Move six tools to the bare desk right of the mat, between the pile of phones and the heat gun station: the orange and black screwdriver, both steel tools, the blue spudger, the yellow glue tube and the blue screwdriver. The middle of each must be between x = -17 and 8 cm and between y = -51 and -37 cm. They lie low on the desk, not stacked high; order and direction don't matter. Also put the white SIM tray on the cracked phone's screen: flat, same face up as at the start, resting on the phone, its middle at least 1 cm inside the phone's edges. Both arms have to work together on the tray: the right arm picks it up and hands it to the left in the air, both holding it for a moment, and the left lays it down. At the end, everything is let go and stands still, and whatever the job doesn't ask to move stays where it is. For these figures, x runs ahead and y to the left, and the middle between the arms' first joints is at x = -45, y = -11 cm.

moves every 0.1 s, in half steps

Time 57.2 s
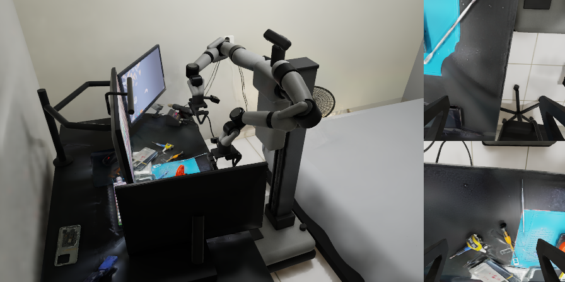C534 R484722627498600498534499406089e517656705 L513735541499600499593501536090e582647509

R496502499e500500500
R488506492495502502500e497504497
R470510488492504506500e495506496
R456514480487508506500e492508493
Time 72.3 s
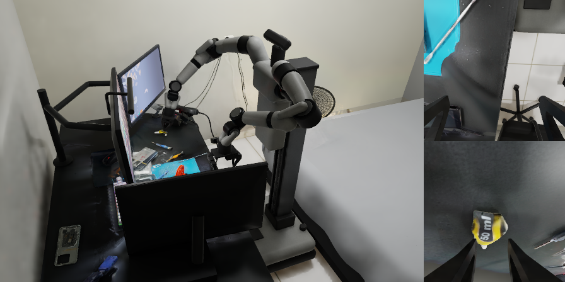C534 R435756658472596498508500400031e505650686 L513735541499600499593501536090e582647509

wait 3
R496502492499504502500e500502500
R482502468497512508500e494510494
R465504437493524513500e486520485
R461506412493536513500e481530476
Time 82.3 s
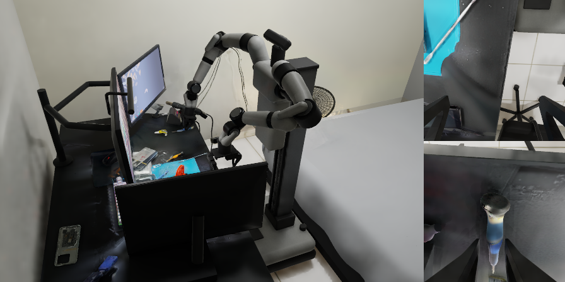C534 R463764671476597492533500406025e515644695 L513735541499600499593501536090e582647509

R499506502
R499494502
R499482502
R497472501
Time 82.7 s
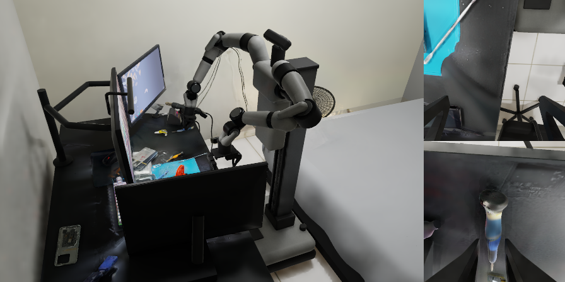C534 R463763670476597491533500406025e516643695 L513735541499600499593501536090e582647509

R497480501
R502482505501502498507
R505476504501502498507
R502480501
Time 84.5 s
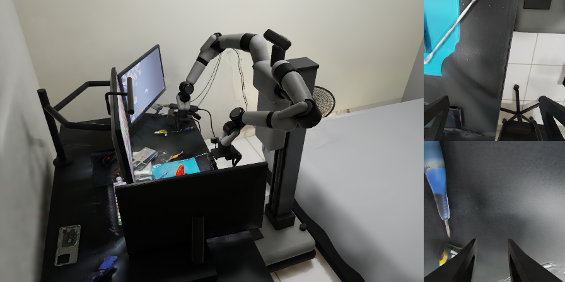C534 R455758653477597490544501410031e510644689 L513735541499600499593501536090e582647509

R470516296500464500500e432556410
R483508295499466502500e441554407
R500502313497470501500e456548413
R510498351498478499500e470538428
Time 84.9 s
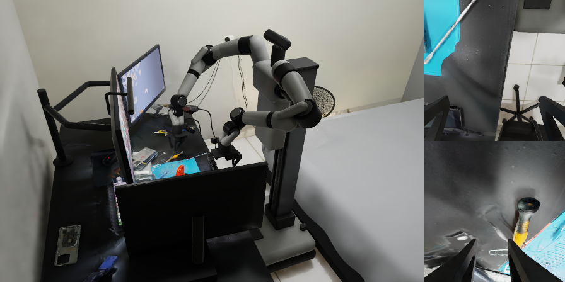C534 R452759609481597483565500424031e498654671 L513735541499600499593501536090e582647509

R508500412500486500500e484524454
R500504470e493512483
R494506504
R494504506
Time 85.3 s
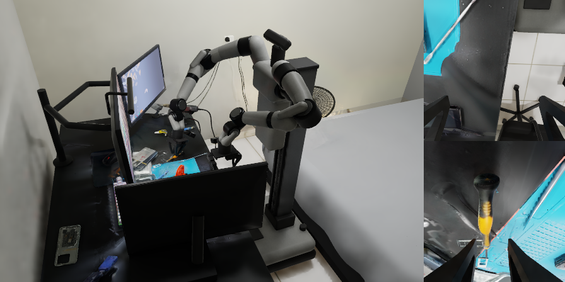C534 R453759601483597482569499427031e496657665 L513735541499600499593501536090e582647509

R492500504
R493500502
R493500502
R495502502
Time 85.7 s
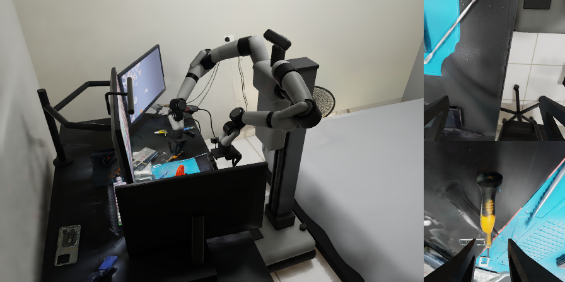C534 R453759602482597482568500427031e496657665 L513735541499600499593501536090e582647509

hold
hold
hold
hold
R499510502500502500500
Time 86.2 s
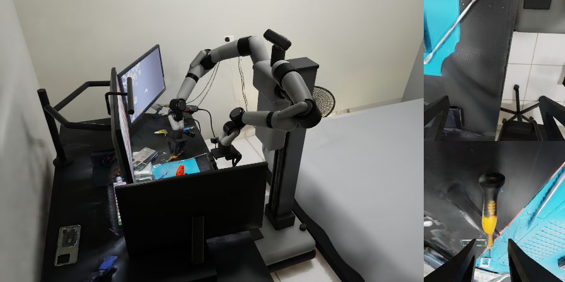C534 R452759602482597483568500427031e496658665 L513735541499600499593501536090e582647509

R497520503
R499526504
R501522498498502499500
R501512490
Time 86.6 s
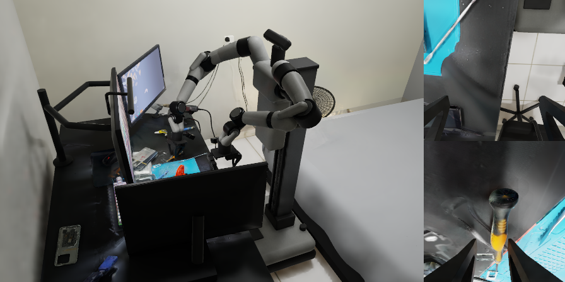C534 R452764604482597485567501426031e496660665 L513735541499600499593501536090e582647509

R499508491
R498508493
R500508494
R501508492
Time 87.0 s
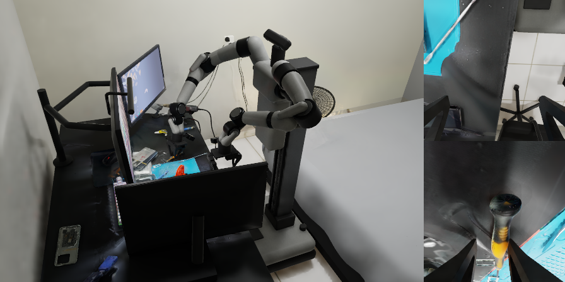C534 R452765605481597485567502425031e496661665 L513735541499600499593501536090e582647509

R501504492496500501468
R501500492496500501469
R500498494496500499483
R503500492498500499486
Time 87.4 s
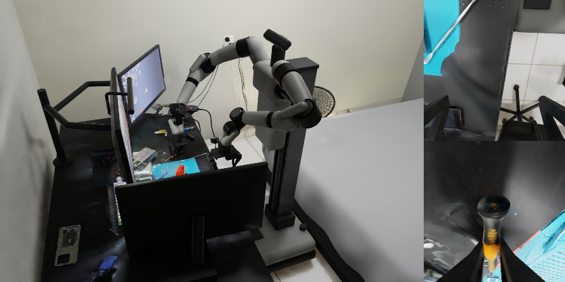C534 R451766604481597485566501425015e496661665 L513735541499600499593501536090e582647509

R503500492498500499486
R502498494498500499486
R502486494
R501476496
R501468496
R495464502
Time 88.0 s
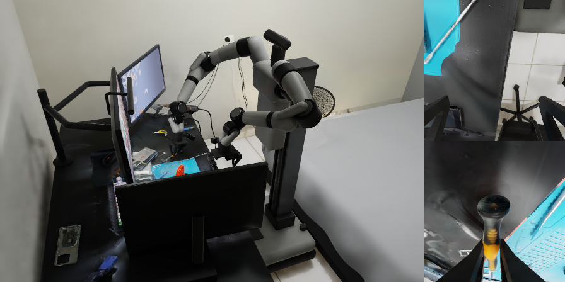C534 R452762602481597482567499426015e496660665 L513735541499600499593501536090e582647509

R497472508
R501486504
R501494504
R501498504
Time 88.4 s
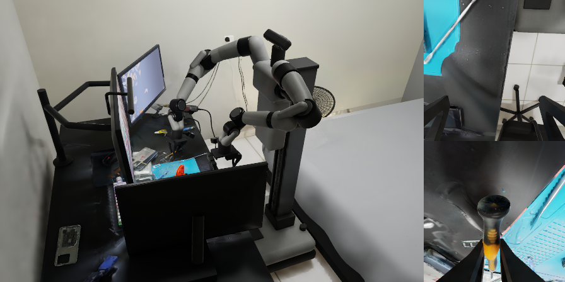C534 R452759602481597482567499426015e496658666 L513735541499600499593501536090e582647509

R501498504
R501498504
R501498504
R499498504
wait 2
R502504518500502500490e503496510
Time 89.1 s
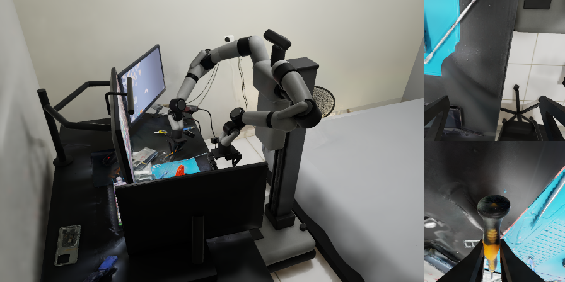C534 R452759603481597483567500426015e496657667 L513735541499600499593501536090e582647509

R501510564502508501490e512484532
R504514622502518501490e524468559
R510512671502528501490e540454580
R520506696500536500490e554446589
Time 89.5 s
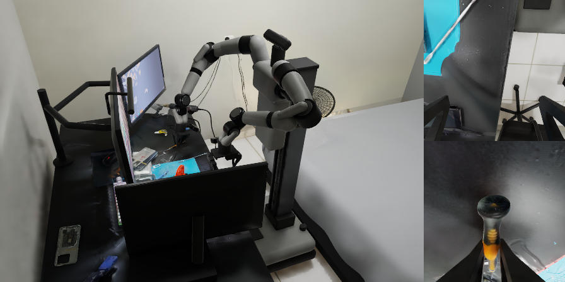C534 R456763630480597489556503417015e502651678 L513735541499600499593501536090e582647509

R535498690496538501490e563446586
R545492666495536502490e565450574
R545488626495530502490e559460557
R526486571494520504490e539474533
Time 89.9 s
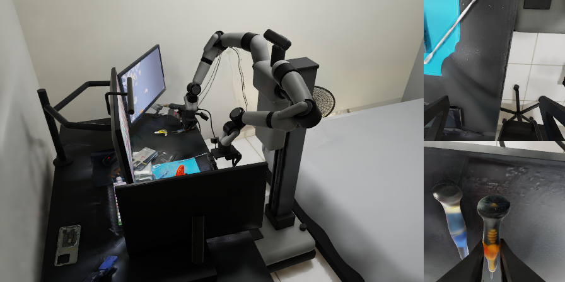C534 R466763663478597495534503406015e513642692 L513735541499600499593501536090e582647509

R504490514492508504490e515488512
R493492489495500502490
R494496487
R493496489
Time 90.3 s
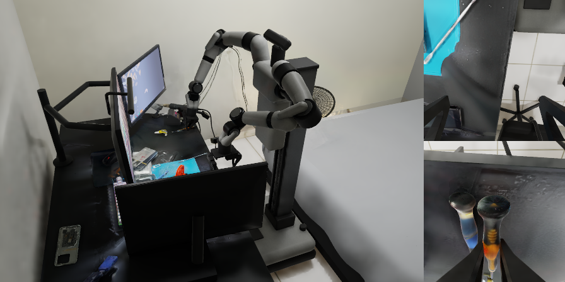C534 R466762665477597494532502405015e515641693 L513735541499600499593501536090e582647509

R495498490
R495498490
R494498492
R496498494
R499498497
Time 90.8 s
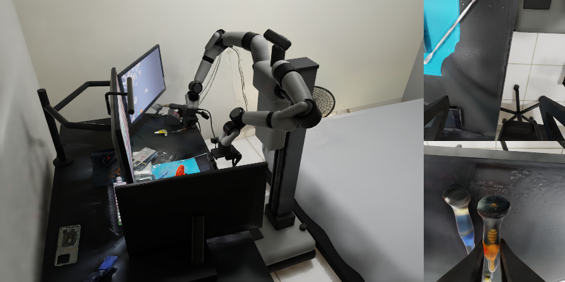C534 R466762664476597493532501405015e515641693 L513735541499600499593501536090e582647509

R500500500
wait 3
R500508500
R500516500
R501518498
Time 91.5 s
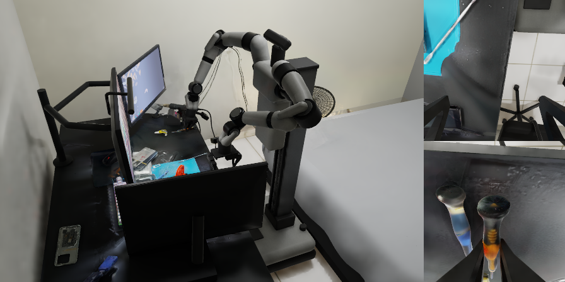C534 R465763663476597492532500405015e514642692 L513735541499600499593501536090e582647509

R503518503
R501514503
R501510503
R499506502500500500514
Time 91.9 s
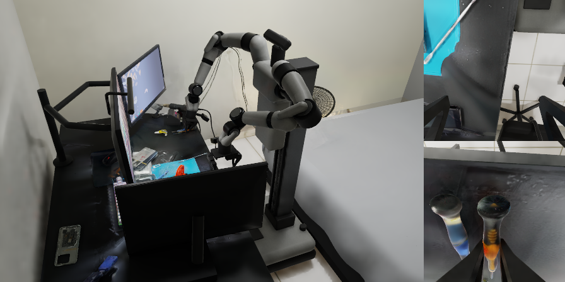C534 R466765663476597492532500405015e514643692 L513735541499600499593501536090e582647509

R499504502500500500512
R499502504500500500510
R501502503
R501502504
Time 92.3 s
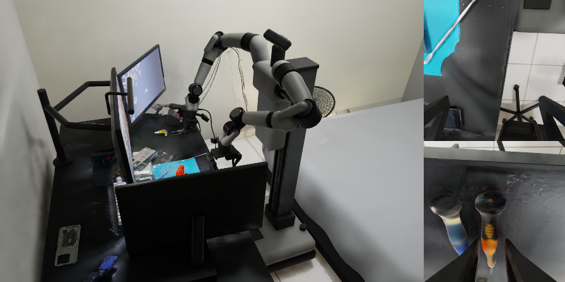C534 R465765663476597492532500405025e514643692 L513735541499600499593501536090e582647509

R501502504
R501490503
R500478500
R501472498
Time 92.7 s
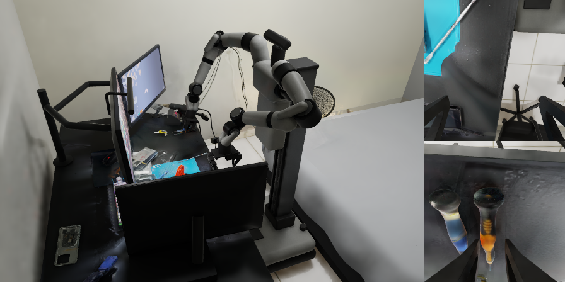C534 R465764662476597491533500405025e514642692 L513735541499600499593501536090e582647509

R501468504
R504468506
R505478504
R506492502
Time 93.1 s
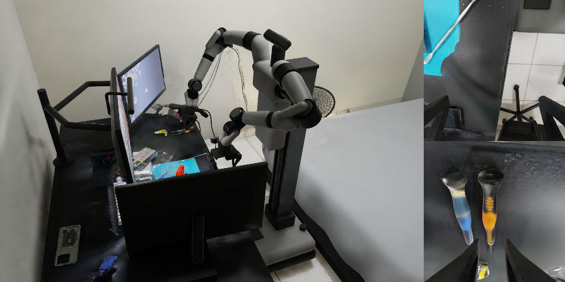C534 R464758662475596491533500406025e516639693 L513735541499600499593501536090e582647509

R508500503
R509502503
R509500503
R509500503
R506500502
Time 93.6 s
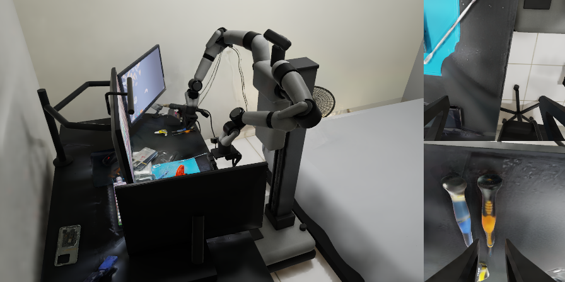C534 R465758662476597491533499406025e516639693 L513735541499600499593501536090e582647509

hold
hold
R499502485e494502494
R498510440503496499500e476510479
R500518379501490498500e456522457
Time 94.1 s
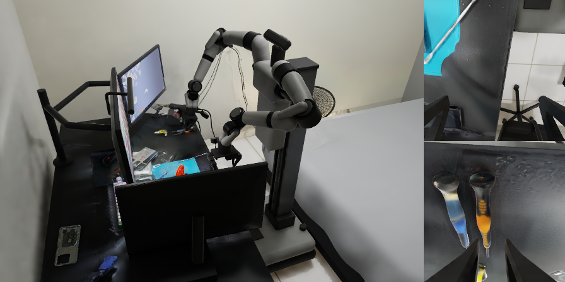C534 R465759657476597493533502405025e514640690 L513735541499600499593501536090e582647509

R513520318498484495500e438532436
R534520294498484493500e436538422
R558518298501484492500e441538416
R571512321501484492500e453536418
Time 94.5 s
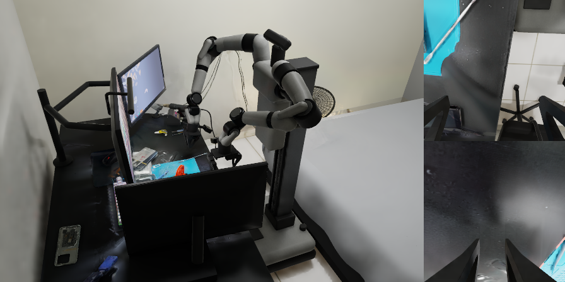C534 R473762620482598493542501409025e503646677 L513735541499600499593501536090e582647509

R567504358500486494500e467528431
R546500412501492496500e480520455
R518502466e491510482
R498504493
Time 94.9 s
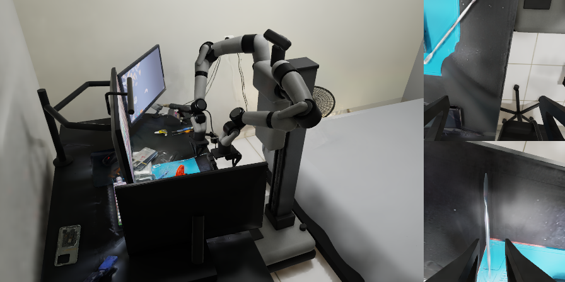C534 R481762604486599492548500412025e499649668 L513735541499600499593501536090e582647509

R496502499
R495502496
R497502497
R497502497
R494500498
R496500499
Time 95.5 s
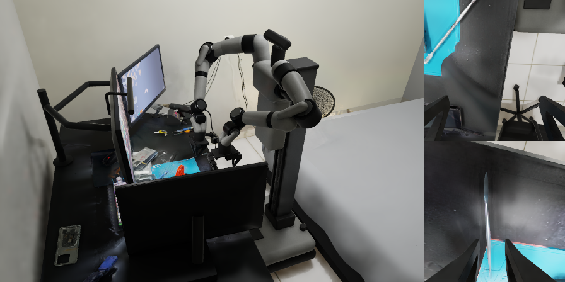C534 R481762604485599492547500412025e499649668 L513735541499600499593501536090e582647509

hold
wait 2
R497502503
R492502506
R492508504
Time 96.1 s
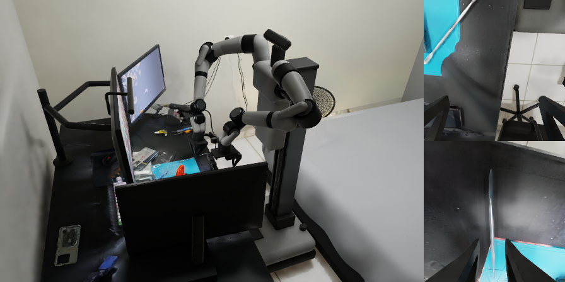C534 R479763605485599493546501411025e498649668 L513735541499600499593501536090e582647509

R498514499
R503514499
R505512498
R503510497
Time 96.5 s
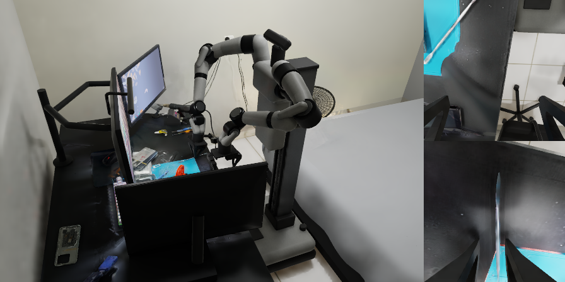C534 R479765606485599494546502411025e498651668 L513735541499600499593501536090e582647509

R501510496
R502508494
R502506494
R502506494
R504506495
R504506495
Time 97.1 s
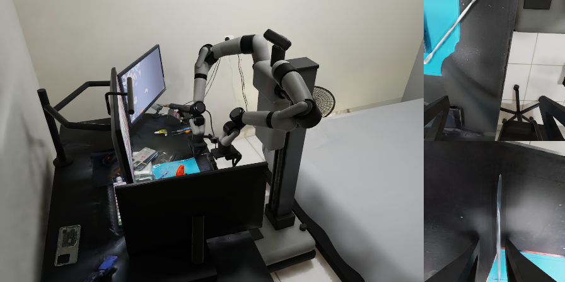C534 R479766606485599494546502411025e498652668 L513735541499600499593501536090e582647509

R502506494498496499474
R502506494498496499474
R499506504500498500489
R503502503
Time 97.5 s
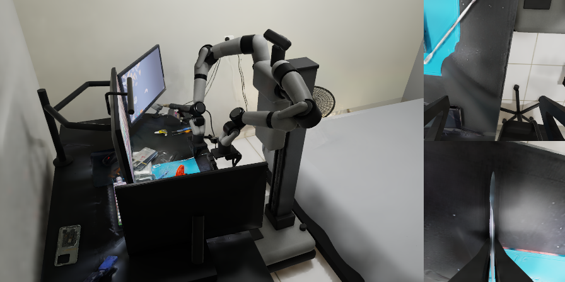C534 R479766605485599493547500412004e498652667 L513735541499600499593501536090e582647509

R502502505
R502502505
R503490503
R504478501
R503470503
R504472501
R504484501
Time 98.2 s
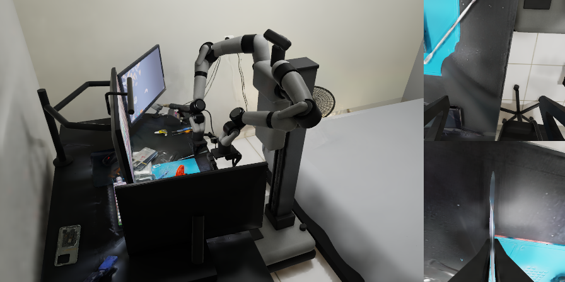C534 R479762605485598492547500412004e499649668 L513735541499600499593501536090e582647509

R506492502
R506494502
R504496501
R504496501
R504496501
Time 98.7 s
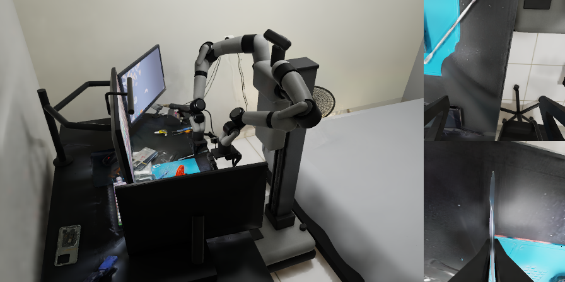C534 R479762605485599492547500412004e499649668 L513735541499600499593501536090e582647509

R502496501
hold
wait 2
R491502520500502500496e504498512
R466506573497508501496e515492537
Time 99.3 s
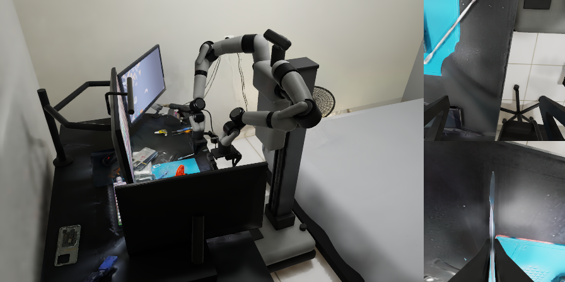C534 R479761607485599492546499411004e500648671 L513735541499600499593501536090e582647509

R440510642497514503496e531484568
R433512703501518503496e544478585
R448506721504520501496e553476584
R477500693503516499496e550478568
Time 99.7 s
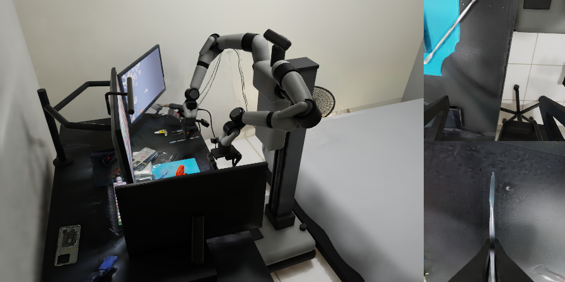C534 R467762645482598494535501406004e508644685 L513735541499600499593501536090e582647509

R496498626501510496496e536486542
R506500551e515496518
R504502499
R500502487
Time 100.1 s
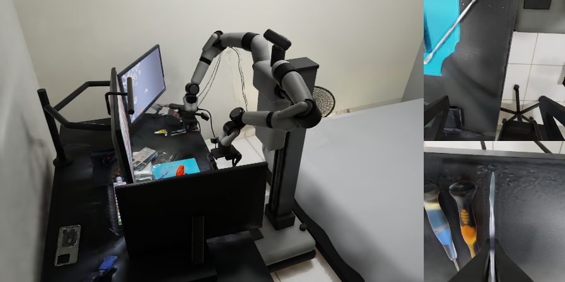C534 R467762658484599497531502405004e512642690 L513735541499600499593501536090e582647509

R501502492
R501502492
R501502492
R500502494
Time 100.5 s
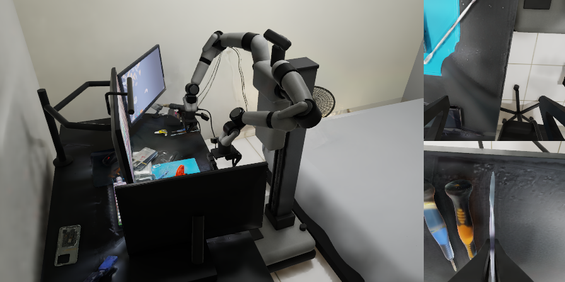C534 R467762657484599496532501405004e512642690 L513735541499600499593501536090e582647509

hold
hold
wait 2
R500508500
R500516500
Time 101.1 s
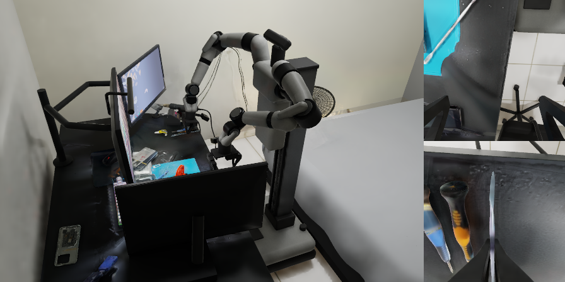C534 R468763656485599495533500406004e511643689 L513735541499600499593501536090e582647509

R502518501
R497514503
R495508502
R494506500
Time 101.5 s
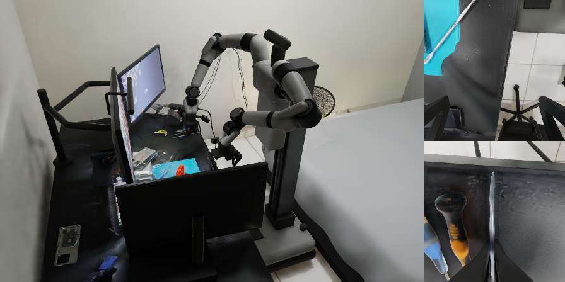C534 R468766656485599495533500406004e510644689 L513735541499600499593501536090e582647509

R494502500499502502514
R494500500499502502512
R495500502499502502509
R495500502
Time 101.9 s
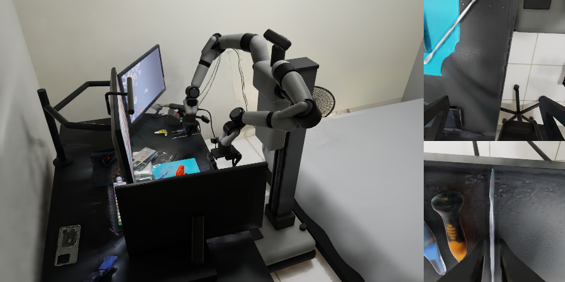C534 R468766656485599495533500406015e510645689 L513735541499600499593501536090e582647509

R495500502
hold
R498492499
R500486500
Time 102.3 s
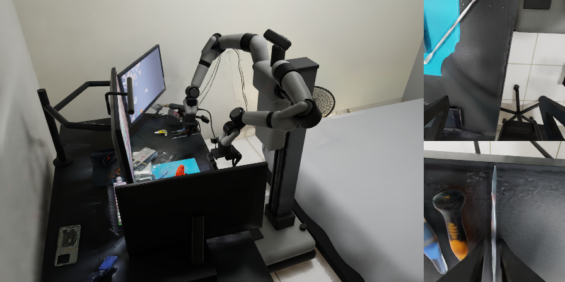C534 R467766656484599495533500406015e510644689 L513735541499600499593501536090e582647509

R500476500500500500509
R500468500500500500509
R501466503500500500505
R504470506
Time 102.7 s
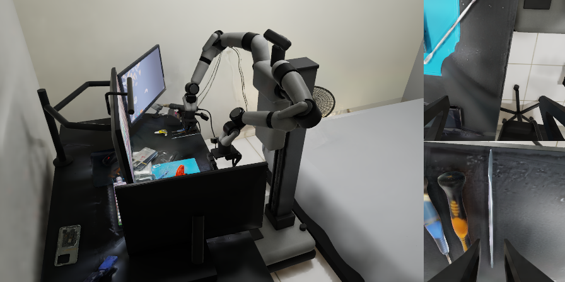C534 R466760655483598494533499406023e512641690 L513735541499600499593501536090e582647509

R506484506
R507496505
R509500503
R509500503
R508500503
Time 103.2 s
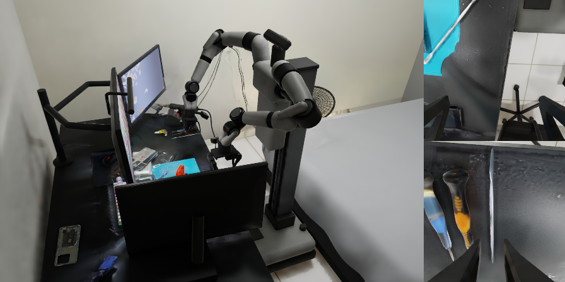C534 R466759655483598493533499406023e513640690 L513735541499600499593501536090e582647509

R507500505
R504500501
hold
hold
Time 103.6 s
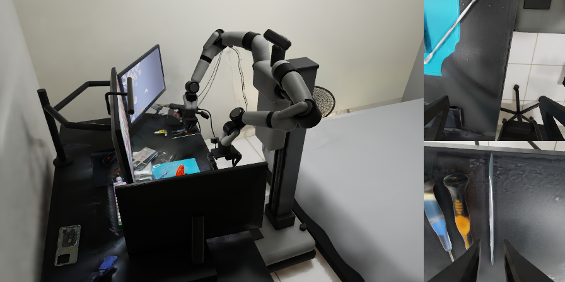C534 R467759655484599494533499406023e512641689 L513735541499600499593501536090e582647509

hold
R493502491501496503500e494504494
R466504463500484506500e478514479
R434508422498470512500e457532459
R408510370494458517500e441550439
R416516329490450516500e435564420
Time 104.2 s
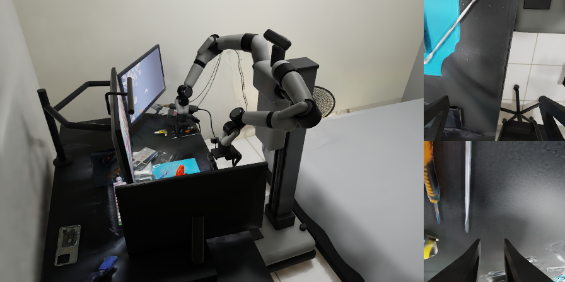C534 R452758638475596488552503415023e505646681 L513735541499600499593501536090e582647509

R429520299488448517500e438574404
R443516283486450516500e449578393
R467512274483454513500e461578389
R487508283482462509500e475574390
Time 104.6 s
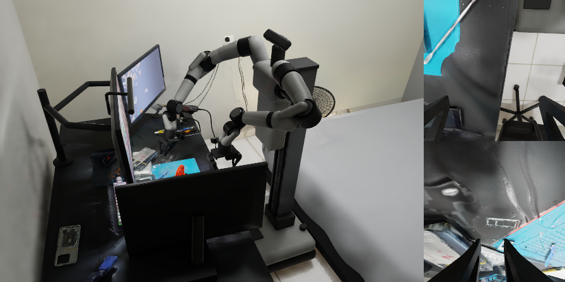C534 R438759596470591470577504436023e495660661 L513735541499600499593501536090e582647509

R507506310484470503500e488566396
R519504343487478502500e497552412
R521504385489486500500e502538433
R518506432494492498500e504524459
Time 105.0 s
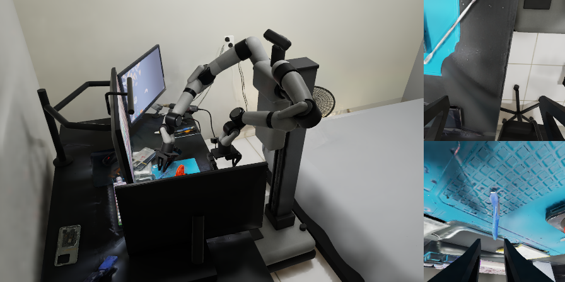C534 R440758568473587458585501447023e494669645 L513735541499600499593501536090e582647509

R505508479e502512484
R500506500
R499504502
R499504502
R499504502
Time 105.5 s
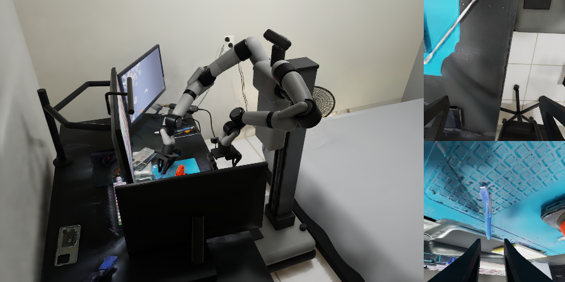C534 R441759565474587458585501448023e494670643 L513735541499600499593501536090e582647509

hold
hold
hold
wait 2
R500502506498496499500
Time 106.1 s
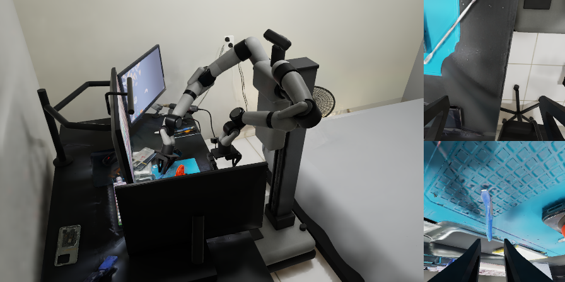C534 R441759566474587458585500448023e494671643 L513735541499600499593501536090e582647509

R500506513498494499500
R498516512
R499522508
R504522501
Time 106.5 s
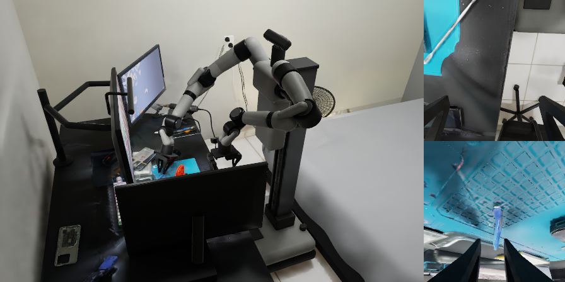C534 R440762569475587458586500449023e494672643 L513735541499600499593501536090e582647509

R503516497e503496484
R505510491e503494480
R503504491
R501502492
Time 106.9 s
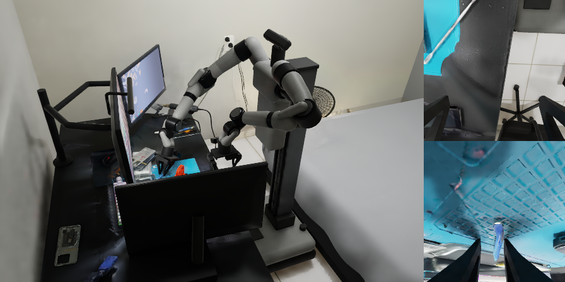C534 R440765569475587458586500449023e495672641 L513735541499600499593501536090e582647509

R503502492499498502477
R502502494499498502477
R501502496499498502490
R501502498500500500494
